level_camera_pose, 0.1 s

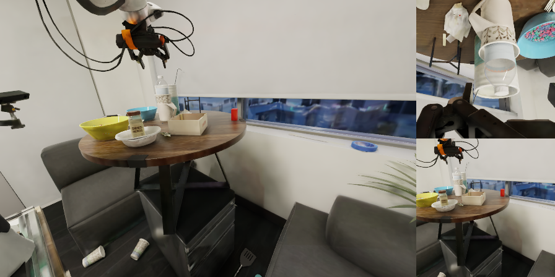R -231 -76 692, -6 73 68, -100 -1 -8, 88. Camera 190, -2 36 93, 100 5 0
R442481423494573568400499492088

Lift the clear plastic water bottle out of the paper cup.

R442481426493572569400500491088
